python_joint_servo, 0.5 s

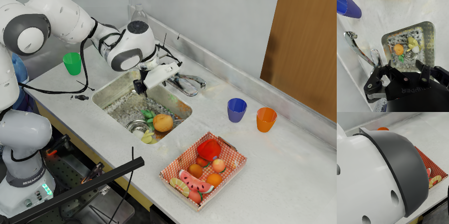R joints 31 8 -38 -137 11 154 -91, 541 -80 119, 18 -3 -98, -95 26 -18, 82. Camera -265 -872 1288, 49 44 -75, 67 -74 0
arm.servo_j([0.534, 0.138, -0.666, -2.391, 0.193, 2.682, -1.589])
arm.gripper.move(0.082)

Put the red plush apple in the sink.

arm.servo_j([0.449, 0.077, -0.850, -2.258, 0.093, 2.414, -1.105])
